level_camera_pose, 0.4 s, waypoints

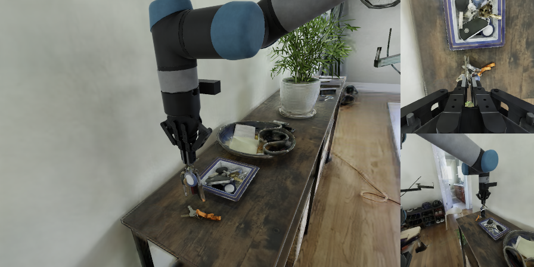R -47 255 429, 1 100 0, 80 -1 -60, 6. Camera 410, -3 43 90, 100 8 0
R488564357501600500580499440006

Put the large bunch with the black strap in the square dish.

R487563356500600500581500441000
